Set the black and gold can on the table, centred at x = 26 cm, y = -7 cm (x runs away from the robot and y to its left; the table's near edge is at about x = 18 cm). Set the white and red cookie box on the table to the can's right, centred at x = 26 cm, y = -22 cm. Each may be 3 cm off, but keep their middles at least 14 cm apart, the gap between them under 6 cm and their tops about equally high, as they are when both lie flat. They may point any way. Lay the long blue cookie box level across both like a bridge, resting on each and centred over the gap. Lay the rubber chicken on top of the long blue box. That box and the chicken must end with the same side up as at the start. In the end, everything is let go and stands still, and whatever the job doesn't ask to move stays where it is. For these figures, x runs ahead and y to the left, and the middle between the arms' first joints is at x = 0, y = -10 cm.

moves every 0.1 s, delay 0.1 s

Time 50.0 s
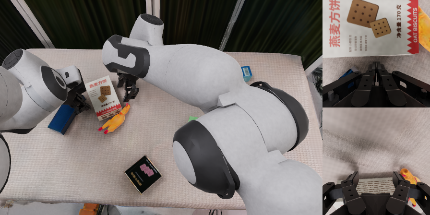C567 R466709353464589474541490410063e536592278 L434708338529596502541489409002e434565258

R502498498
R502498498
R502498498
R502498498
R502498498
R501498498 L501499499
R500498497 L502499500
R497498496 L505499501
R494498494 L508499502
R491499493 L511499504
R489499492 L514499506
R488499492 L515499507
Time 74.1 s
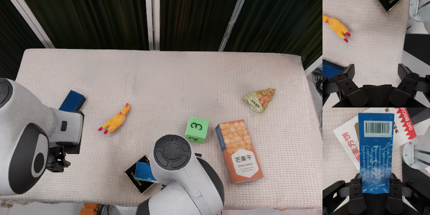C567 R510693274500600499486499401039e557547211 L441664288500600500501500400079e445552179

R503499500
R503499500
R503499500
R503499500
R503499500
R503499500
R503501500
R503502500
R503507501
R502511501
R502512502
R502513502
R502512502500499499540
R502510502500499499540
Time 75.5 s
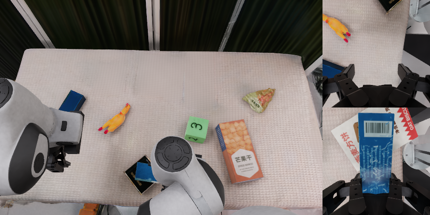C567 R510695274499600500486500401039e557547213 L441664288500600500501500400079e445552179

R502507503500499499540
R502504503501500499539
R502503503501500499526
R502503503501500499514
R502502503
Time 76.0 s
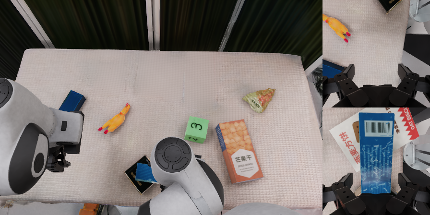C567 R510696274499600500486500401084e556547214 L441664288500600500501500400079e445552179

R502502503
R502499503
R502496502
R503486502 L501500501
R504476502 L501501502500499501500
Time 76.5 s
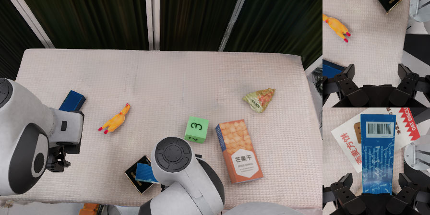C567 R510696275500600500486500401085e557547212 L441664288500600500501500400079e445552179

R514465505500498500500 L502503508500496501500
R524456508 L503504514500493501500
R541451513500497500500 L504508525500488501500
R554451516500496500500 L506512534500484501500
R570457519500494500500 L508517545499479500500
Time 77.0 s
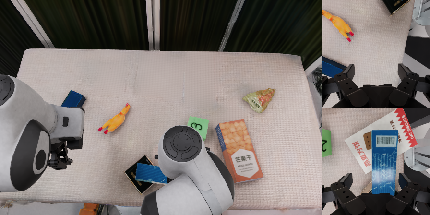C567 R518685279501600500486500401085e563548203 L443664292500600501511501401079e445551184

R580464520500493501500 L508521552498476500500
R587470517500493501500 L512524556498472500500
R589473513500492501500 L516526558498470500500
R587474508500492501500 L524528556499468500495
R584473505500491501500 L529529554499467500495
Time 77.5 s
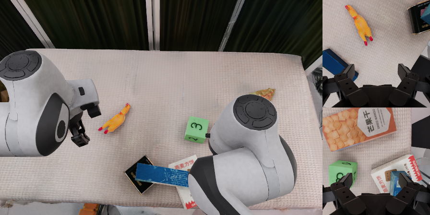C567 R550674289501600500492500400085e570550190 L449669308501600500546500411079e445548205

R574473502500492501500 L530530547499469501494
R565472500500492501500 L529531541499471502500
R550475499499493501495 L523529534500477502500
R538479497499493501495 L517527528501481502500
R523484496499494501495 L508523521501488502500
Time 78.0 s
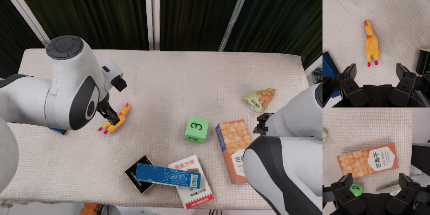C567 R576667291500600501497501400080e571551184 L462678320502600499575498434073e443549224

R512489496499494500500 L502519515501493502500
R504492495499495500500 L498513511501498502500
R501493494499496501500 L497508509
R500493494499496501500 L496505508502501502500
R500493494499496501500 L495504507502501502500
